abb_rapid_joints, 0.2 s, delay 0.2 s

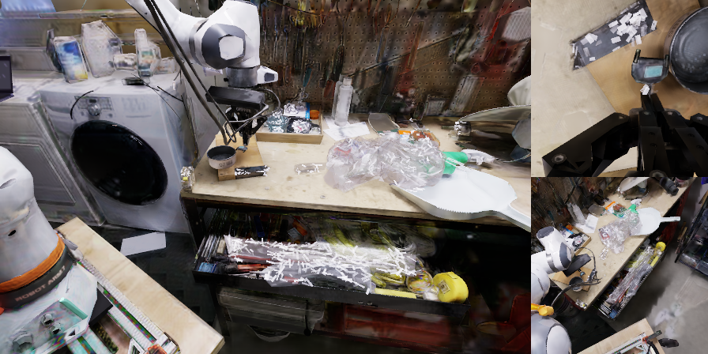R joints 8 8 -14 -126 3 134 -24, 540 -54 81, -2 1 -100, -26 97 1, 4. Camera 22 -509 453, 64 48 -59, 59 -81 -2
MoveAbsJ [7.5,8.0,-13.9,-125.9,3.2,134.0,-24.2], vmax, fine, tool0;
g_MoveTo 3.6;

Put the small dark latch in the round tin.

MoveAbsJ [10.7,-1.7,-11.3,-137.0,-0.9,136.4,-15.1], vmax, fine, tool0;
g_MoveTo 0.4;
